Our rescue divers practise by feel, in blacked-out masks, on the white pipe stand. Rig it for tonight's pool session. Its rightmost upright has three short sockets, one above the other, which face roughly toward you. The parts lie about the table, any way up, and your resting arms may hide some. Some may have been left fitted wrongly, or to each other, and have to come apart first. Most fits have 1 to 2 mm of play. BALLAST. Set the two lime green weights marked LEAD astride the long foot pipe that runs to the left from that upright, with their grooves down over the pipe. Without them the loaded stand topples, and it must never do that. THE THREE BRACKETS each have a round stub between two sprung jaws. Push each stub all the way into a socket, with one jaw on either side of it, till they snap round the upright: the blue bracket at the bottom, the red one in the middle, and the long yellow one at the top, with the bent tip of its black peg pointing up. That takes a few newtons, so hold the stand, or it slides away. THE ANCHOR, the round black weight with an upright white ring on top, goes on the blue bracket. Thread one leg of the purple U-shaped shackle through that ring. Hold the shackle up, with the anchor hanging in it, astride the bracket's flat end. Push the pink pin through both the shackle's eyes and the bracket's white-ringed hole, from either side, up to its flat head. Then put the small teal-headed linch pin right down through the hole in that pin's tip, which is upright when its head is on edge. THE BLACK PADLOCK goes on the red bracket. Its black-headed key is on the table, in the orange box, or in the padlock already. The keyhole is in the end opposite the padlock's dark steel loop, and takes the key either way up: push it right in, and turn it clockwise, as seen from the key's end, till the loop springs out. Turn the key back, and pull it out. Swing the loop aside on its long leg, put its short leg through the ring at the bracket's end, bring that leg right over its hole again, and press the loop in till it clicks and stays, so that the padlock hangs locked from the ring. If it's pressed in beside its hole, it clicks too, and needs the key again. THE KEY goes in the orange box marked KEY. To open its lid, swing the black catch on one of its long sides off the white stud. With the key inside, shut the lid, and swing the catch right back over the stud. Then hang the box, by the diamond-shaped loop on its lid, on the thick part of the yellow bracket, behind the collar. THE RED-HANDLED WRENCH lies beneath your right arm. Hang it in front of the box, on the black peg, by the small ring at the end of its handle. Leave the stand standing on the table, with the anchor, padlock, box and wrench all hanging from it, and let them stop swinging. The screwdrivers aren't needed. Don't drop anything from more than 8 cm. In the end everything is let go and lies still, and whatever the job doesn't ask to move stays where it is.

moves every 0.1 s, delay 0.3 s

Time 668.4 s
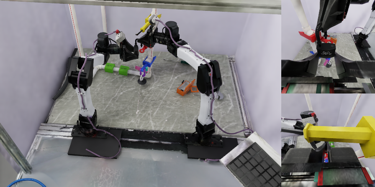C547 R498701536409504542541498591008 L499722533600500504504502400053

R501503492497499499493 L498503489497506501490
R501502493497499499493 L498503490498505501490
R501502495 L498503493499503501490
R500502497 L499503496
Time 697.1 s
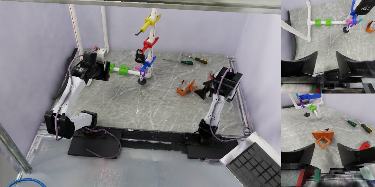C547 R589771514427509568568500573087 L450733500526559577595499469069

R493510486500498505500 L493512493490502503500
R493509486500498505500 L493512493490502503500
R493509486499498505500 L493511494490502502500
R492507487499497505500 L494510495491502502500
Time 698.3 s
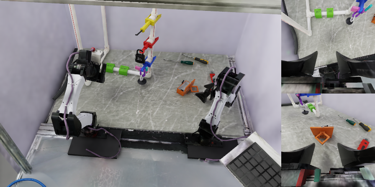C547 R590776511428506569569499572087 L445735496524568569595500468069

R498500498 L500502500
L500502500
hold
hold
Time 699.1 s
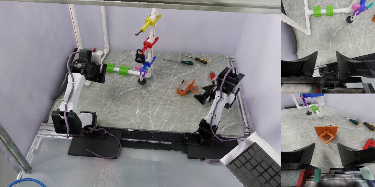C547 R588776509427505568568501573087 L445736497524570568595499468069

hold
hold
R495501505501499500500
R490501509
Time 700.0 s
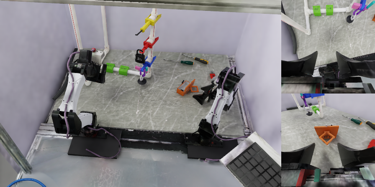C547 R586777510425504566566503575087 L445736496524570567595499468069

R495499510501503498500
R495500510500503498500
R493501510500503499500
R493502510499503499500
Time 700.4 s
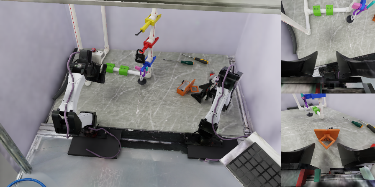C547 R584776513424503565565501576087 L445736496524570567595499468069

R496502509500504499500
R499501508500504499500
R501500506500504499500
R500501505500503499500
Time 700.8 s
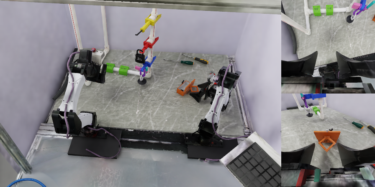C547 R582777514424503565565501576087 L445736496524570567595499468069

R500501505500503499500
R500501505500503499500
R500501504
R500501502
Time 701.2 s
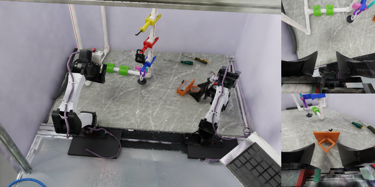C547 R582776515425503566566500575087 L445736496524570567595499468069

hold
hold
hold
hold
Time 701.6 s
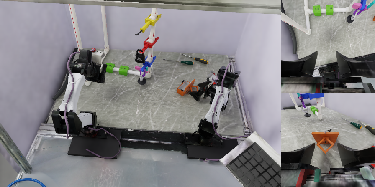C547 R582776516426504568568500574087 L445736496524570567595499468069

R499501499500500500460
R499500499500500500460
R499500500500500500460
R500500500500500500460
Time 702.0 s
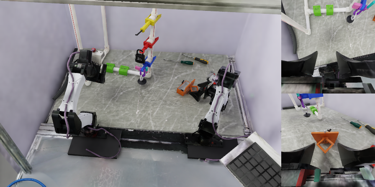C547 R582777516427504568568500573076 L445736496524570567595499468069

R500500500500500500460
R500500500500500500460
hold
hold
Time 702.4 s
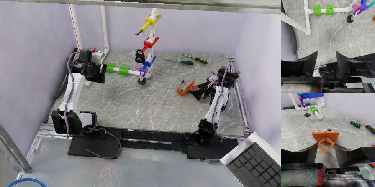C547 R582777516427504568568500573064 L445736496524570567595499468069

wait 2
R500499501498500497490
R499498502496500494490
R499497502493500492490
R498497503492499491490
R498498503491499490490
R499499502491499490490
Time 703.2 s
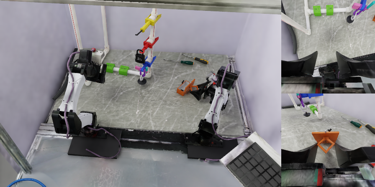C547 R581776516427508568568500573064 L445736497524570568595499468069

R499499501490500489490
R499499501490500488490
R498499501488500487490
R498499501487500486490
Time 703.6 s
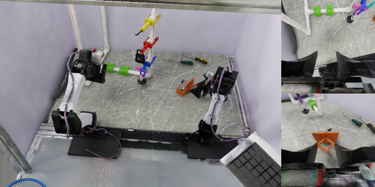C547 R581775517428519566568500574064 L445736497524570568595499468069

R498499502485501484490
R497500501484501482490
R497501501482501479490
R498502500480501478490
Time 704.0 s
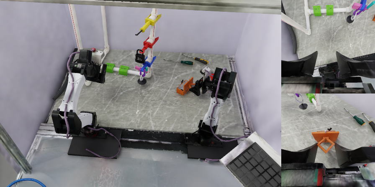C547 R580773518430533563567499574064 L445736497524570568595499468069

R498502500479502477490
R498503499479502477490
R498503499479502477490
R498504499479501478490
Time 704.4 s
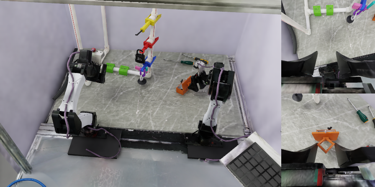C547 R578771520439555556567499574064 L445736497524570568595499468069

R498504500479501479490
R496502501480501479490
R495501501481501480490
R495501501481501480490
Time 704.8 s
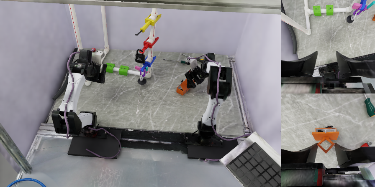C547 R576772521454578543567498574064 L445736497524570568595499468069

R495502501481501480490
R495502501481501480490
R496503500482501480490
R496503500482502480490
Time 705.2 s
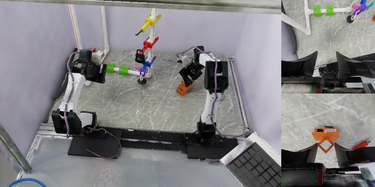C547 R574772523472592528566497575064 L445736497524570568595499468069

R498502499487502486490
R499503498487502486490
R498503498486502486490
R499503498487502488490
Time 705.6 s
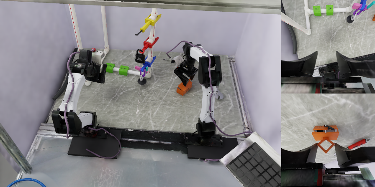C547 R572772525492599512566497575064 L445736497524570568595499468069

R499503498486502486490
R499504498486502485490
R499503498487502487490
R501502496491502491490
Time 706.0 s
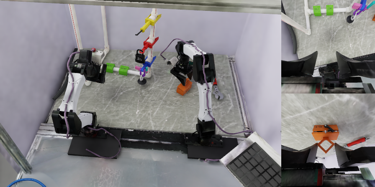C547 R571773526503600501565497576064 L445736497524570568595499468069

R502500495496502496490
R502500495497502499490
R501501496
R501501497
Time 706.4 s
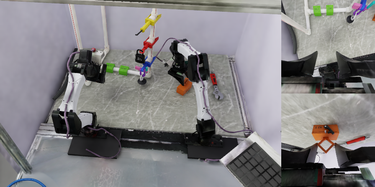C547 R570774526514599493565497576064 L445736497524570568595499468069

R501500497
R501500497
R502500497
R502500497
R501500497
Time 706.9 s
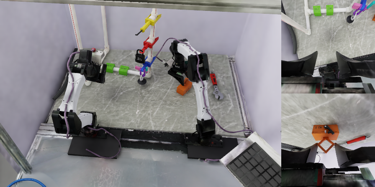C547 R570774526514599492566496575064 L445736497524570568595499468069

R501500497
R501500497
R501500497
R501500497
R501500497499500500524
R501500497499500500524
R500500497499500500523
hold
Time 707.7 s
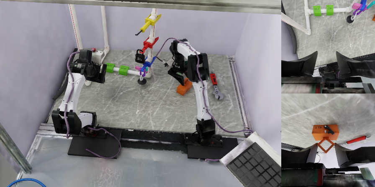C547 R570774526514599492566496575064 L445736497524570568595499468069

R500498502
R500498503
R500498503
R499498503
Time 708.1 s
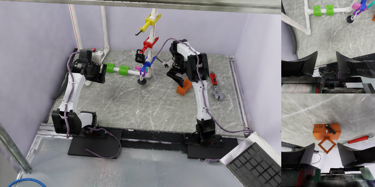C547 R571774525515598489566499575087 L445736497524570568595499468069

R500498503
R500497503
R500497504
R499496504
R499496503
R500496502
R500496502
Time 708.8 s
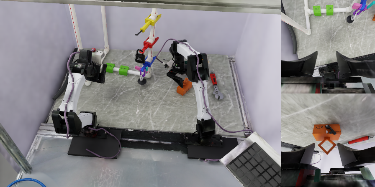C547 R571775525515598489566498575087 L445736497524570568595499468069

R500496502
R500496501
R500496501
R500496501
R500497501
R500498501
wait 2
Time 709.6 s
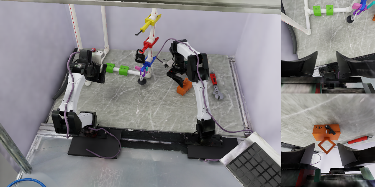C547 R571774525514599491566498575087 L445736497524570568595499468069

hold
R499491501
R497481502
R496473503
R497471500
R499484494495500499500
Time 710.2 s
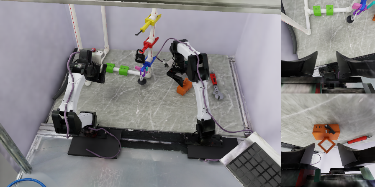C547 R570772526514599492566497575087 L445736497524570568595499468069

R500498490492500498500
R500510488491500498500
R499513491492500498500
R498514494493500498500
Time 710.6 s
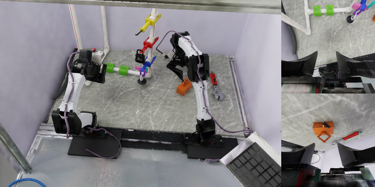C547 R570761529512599498566493575087 L445736497524570568595499468069

R498514495494500498500
R498513496494500499500
R498510498496500499500
R498505499
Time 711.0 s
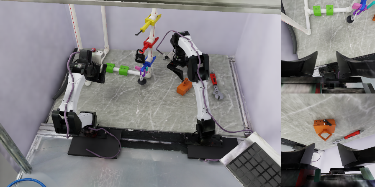C547 R570762527513599494566495575087 L445736497524570568595499468069

R498500500
R498497500
R499497501
R500498500
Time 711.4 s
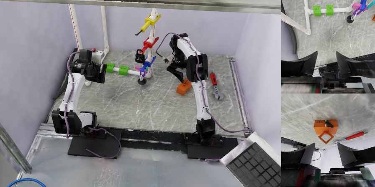C547 R570765526515598490566498575087 L445736497524570568595499468069

R500498500
hold
hold
R498477499507498502460
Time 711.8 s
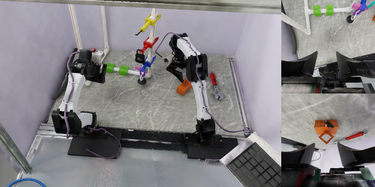C547 R570765527514598490566498575087 L445736497524570568595499468069

R495455498514496505460
R494444500518490507460
R494439503520485508460
R496461511515479507460
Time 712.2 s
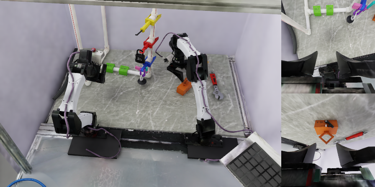C547 R569763527514599492566497575049 L445736497524570568595499468069

R499488518509475504472
R500515526503472502495
R501528531501470501500
R502539533498470501500
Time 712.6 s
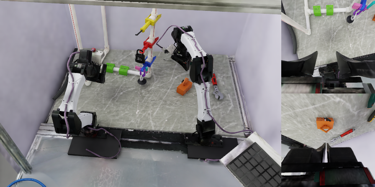C547 R568747527507599510555488582000 L445736497524570568595499468069

R503548534496471500500
R504543527496478500500
R506544524496479500500
R506540521497480501500
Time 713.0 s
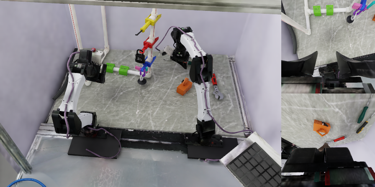C547 R567753534503599511531489594000 L445736497524570568595499468069

R506540521497481501500
R505533517497486501500
R505532514497488501500
R505528512497489501500
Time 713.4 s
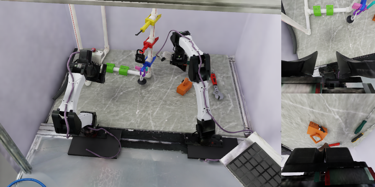C547 R567763539502600508514492599000 L445736497524570568595499468069

R505526511497490501500
R505527510497491501500
R505525509497492501500
R505521509498493501500
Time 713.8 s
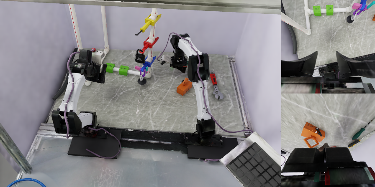C547 R567769542501600505504495600000 L445736497524570568595499468069

R505519508498494501500
R505519508498494501500
R505519509499494501500
R505516508499496501500
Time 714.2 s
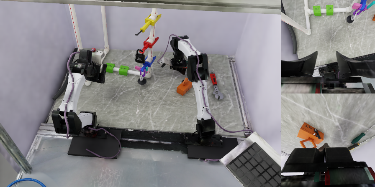C547 R568773543501600503498497600000 L445736497524570568595499468069

R505512508500497502500
R505510506
R504510506
R504509505
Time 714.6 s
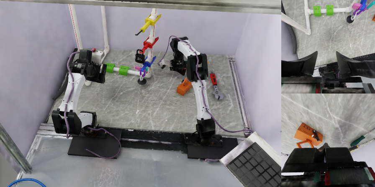C547 R568775544501600502494498600000 L445736497524570568595499468069

R504509505
R504509504
R503507502
R501504501
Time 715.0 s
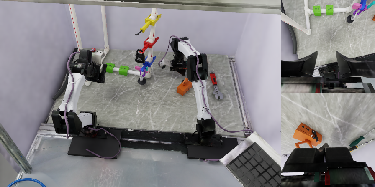C547 R568776545500600502494498600000 L445736497524570568595499468069

R499502499
R499501498
R499501497
R499501497
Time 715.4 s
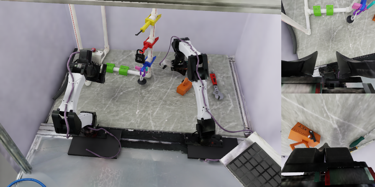C547 R569778546499600503493497600000 L445736497524570568595499468069

R500501498
hold
hold
hold
R502509496
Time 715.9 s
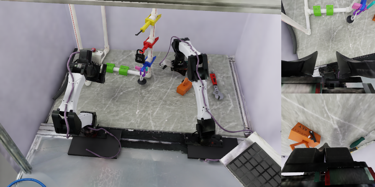C547 R569778546499600502493498600000 L445736497524570568595499468069

R504519492499501499500
R505525489
R504518493503500499500
R500501500507500500500
R498489494505501500500
R497481490
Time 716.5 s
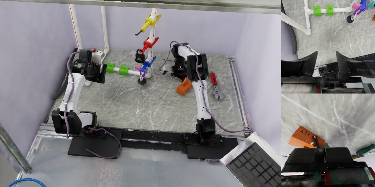C547 R570789542501600497492503600000 L445736497524570568595499468069

R497478487
R496476486
R495474485
R493472485
